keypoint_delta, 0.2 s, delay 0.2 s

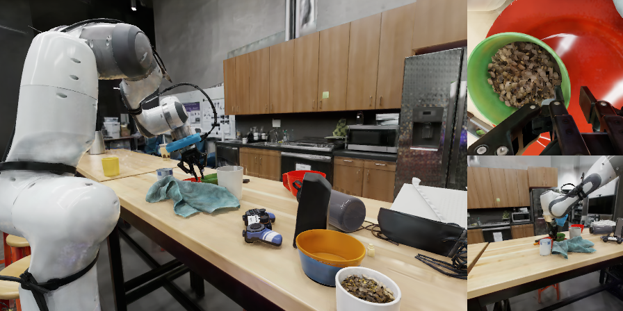R -153 235 977, 32 95 -3, -95 32 0, 24. Camera 295, -1 15 99, 100 4 0

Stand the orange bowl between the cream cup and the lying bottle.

R502500504496500498504497498
